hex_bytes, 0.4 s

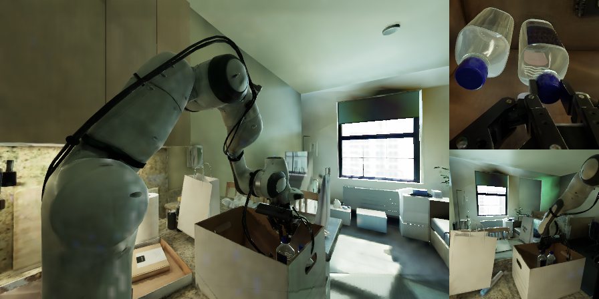R 247 361 754, 15 98 15, -73 0 69, 30. Camera 541, 0 -1 100, 100 1 0

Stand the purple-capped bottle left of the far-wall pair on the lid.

89C8BC5DE83488081EFFF
